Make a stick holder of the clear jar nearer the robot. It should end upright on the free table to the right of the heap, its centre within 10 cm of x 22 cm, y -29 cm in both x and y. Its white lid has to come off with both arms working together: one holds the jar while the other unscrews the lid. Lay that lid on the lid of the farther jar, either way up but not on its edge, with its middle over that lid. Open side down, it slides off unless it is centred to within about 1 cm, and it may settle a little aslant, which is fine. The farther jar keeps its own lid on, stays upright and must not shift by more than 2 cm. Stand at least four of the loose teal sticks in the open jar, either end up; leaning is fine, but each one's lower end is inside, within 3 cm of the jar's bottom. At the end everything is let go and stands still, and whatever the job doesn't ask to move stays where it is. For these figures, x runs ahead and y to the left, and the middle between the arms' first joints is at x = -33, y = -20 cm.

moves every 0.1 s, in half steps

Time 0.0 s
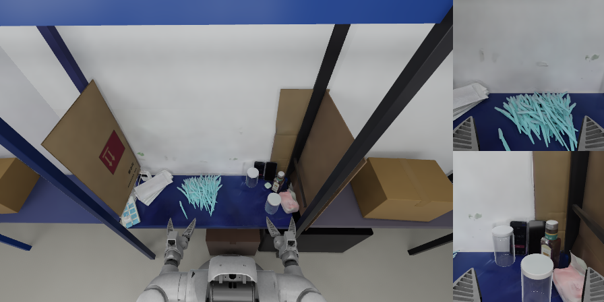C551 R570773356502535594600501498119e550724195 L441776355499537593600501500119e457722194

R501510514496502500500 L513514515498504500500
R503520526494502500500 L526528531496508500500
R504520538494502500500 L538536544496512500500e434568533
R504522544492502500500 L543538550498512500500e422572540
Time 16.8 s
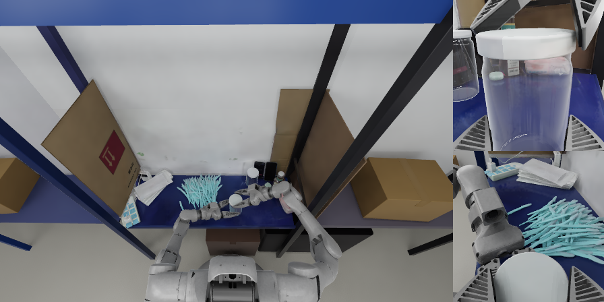C551 R512803396420559512516502599086e601750304 L516829396592525532533501405088e424759302

R498496504 L496504500
L496504498
hold
hold
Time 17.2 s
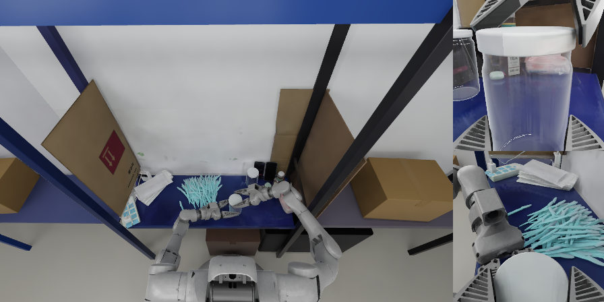C551 R512803396420559512516501599086e601750304 L515829396591525532533501405088e423759303

hold
hold
R500500502500508498490
R500500504500514498490
R502498502500522500490
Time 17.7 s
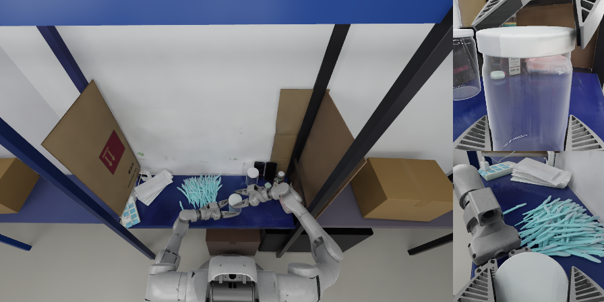C551 R511803397422560518523500597086e602751301 L515829397591525532533501406088e423759303

R502498502500528502490
R504500500498530502490 L504502496
R504498498498530500490 L504504496
R504492498498530500490 L504504494
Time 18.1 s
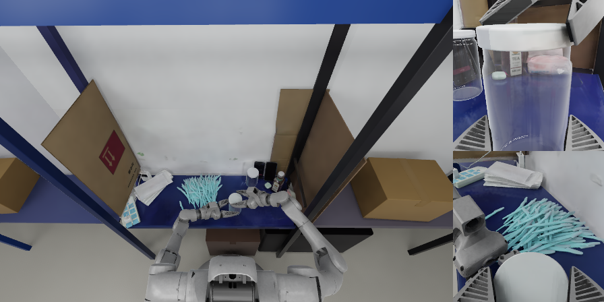C551 R512802397426559532540500591086e604754292 L515829397591525533534501406088e423758303

R502490496498530500490 L504504494
R500500492498516500490 L502502496
R491506482
R496502492
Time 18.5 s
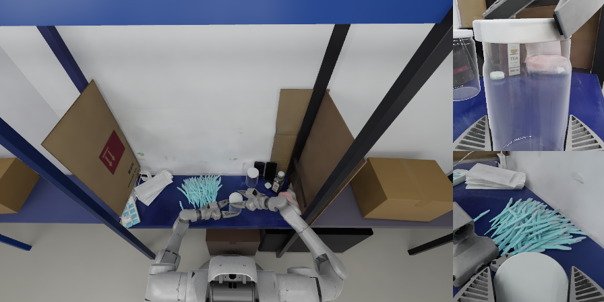C551 R512801398431559542552500585086e603756287 L515829396591525532533501406088e423758303

R496500494
R498500494
R498500494
R498498496
hold
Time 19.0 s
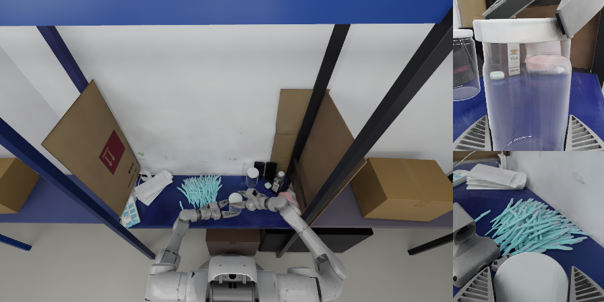C551 R512800397431559542552500585086e603756287 L515829396591525532533501406088e423758303

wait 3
R502476504
R504452508500502500490
R520462535500510500490 L500500500500502500532
R533486558500518498490 L500500500500502500532
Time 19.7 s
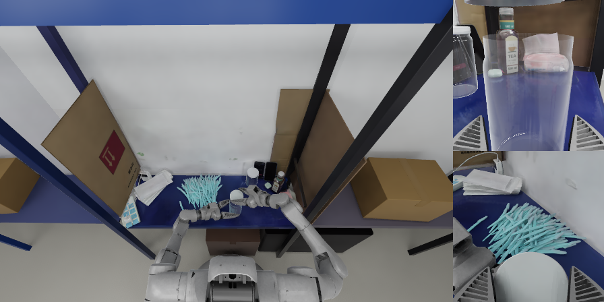C551 R515795401433560544556501583086e602756290 L515830396592526531532500405107e423758303

R535496562500518498490 L500494504502500500520
R533496562502518500490 L500494504
R538498568502520500490
R535502564500518500490
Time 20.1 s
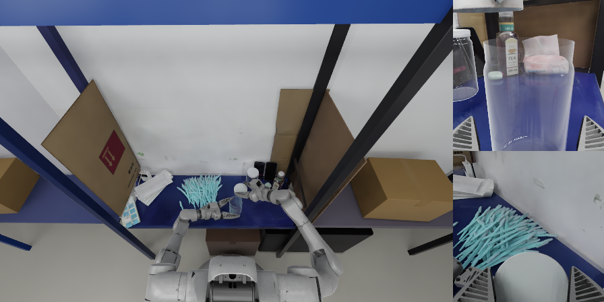C551 R521795413439560552566501575086e599757294 L516829396592525531532501405118e423758303

R537500566500518500490 L482490495
R542500570502520498490 L465480490
R539500566502520498490 L461480484e457492474
R535500562502518498490 L453476480e451486473
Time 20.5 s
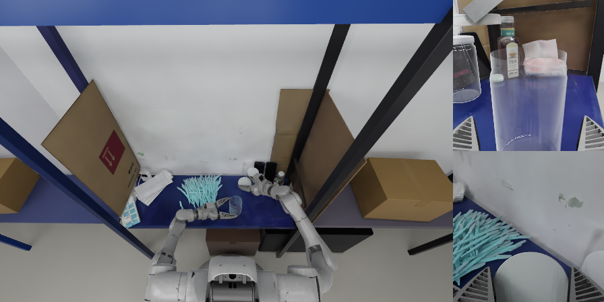C551 R528795425447560560575501566086e594757298 L510825394592525531532501405118e418758299

R535502562500518498490 L435472481
R535502562500518500490 L435468477
R524500541502512500490 L459482480
R526498545502512498490 L467490488504506508495
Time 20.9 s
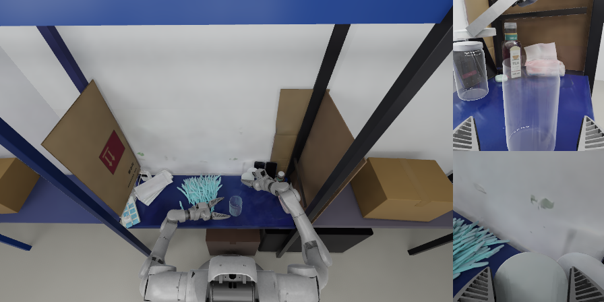C551 R534796435453560565582501558086e590757303 L499820391592526531531502405117e409755293

R535500558502516498490 L466486496509510514495
R533500556500516498490 L464486500509510516500e465466514
R520500539500512500490 L472488503507508512500e469468518
R516506531502508500490 L477490511509506510493
